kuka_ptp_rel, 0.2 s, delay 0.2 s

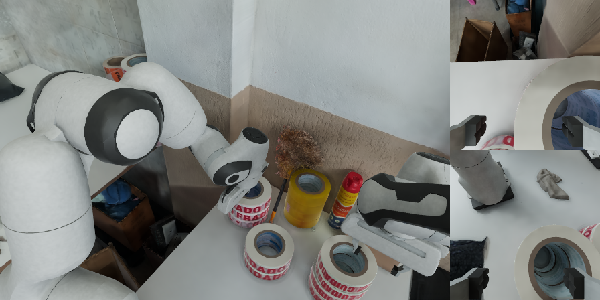R joints 10 -21 -6 -160 6 123 -113, 306 -266 219, -27 10 -96, 37 93 0, 77. L joints -3 17 -20 -133 25 145 -66, 471 108 130, 3 13 -99, 93 -38 -3, 78. Camera -126 -6 873, 73 19 -66, 26 -97 0

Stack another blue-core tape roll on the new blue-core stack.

R: GRIP(78.0)
L: PTP_REL {A1 -0.03, A2 -0.23, A3 -0.05, A4 0.00, A5 0.05, A6 -0.08, A7 0.16}
L: GRIP(30.5)
